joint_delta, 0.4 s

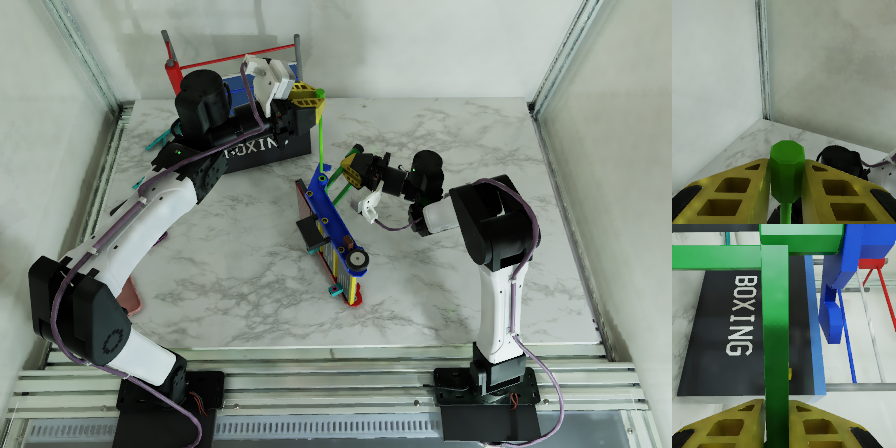R joints 18 122 56 65 -51 -90, 437 -38 145, 38 92 -1, 1 1 100, 10. L joints -23 87 79 7 40 2, 375 16 404, 42 -91 -1, -91 -42 -1, 14. Camera -170 -5 946, 50 -1 -87, -1 -100 1

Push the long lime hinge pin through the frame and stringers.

R500500500500500500490 L500497478515500497486
